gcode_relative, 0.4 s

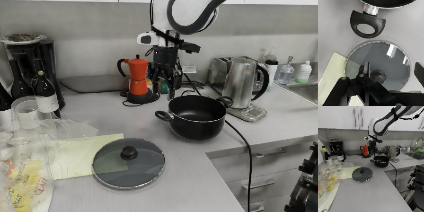R 655 146 217, 1 3 -100, -99 13 -1, 71. Camera 256 654 515, 56 -69 -46, -77 -64 2

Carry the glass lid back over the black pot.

G91 G1 X7.5 Y43.8 Z-16.4 A-0.1 B-0.2 C11.3 S70.3
